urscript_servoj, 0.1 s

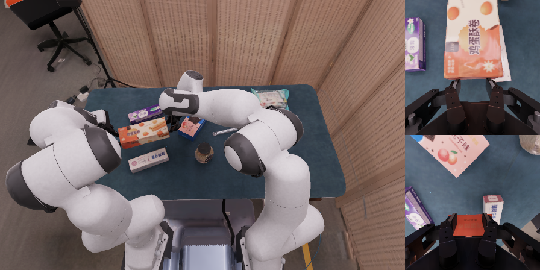R joints 26 25 12 -109 28 136 41, 486 191 156, -15 39 -91, -94 -35 0, 45. L joints 28 -3 6 -144 -32 130 82, 395 428 157, 15 -39 -91, -94 -35 0, 45. Camera -124 -10 1124, 50 4 -86, 6 -100 -1
servoj([0.4545, 0.4331, 0.2011, -1.8993, 0.4897, 2.3806, 0.7100]) # right
rq_move(119) # right
servoj([0.4914, -0.0490, 0.1033, -2.5135, -0.5609, 2.2772, 1.4256]) # left
rq_move(121) # left

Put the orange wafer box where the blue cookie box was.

servoj([0.4134, 0.3684, 0.2035, -1.9928, 0.5306, 2.3957, 0.6585]) # right
rq_move(120) # right
servoj([0.4471, -0.0917, 0.0613, -2.5690, -0.5840, 2.3096, 1.3903]) # left
rq_move(120) # left
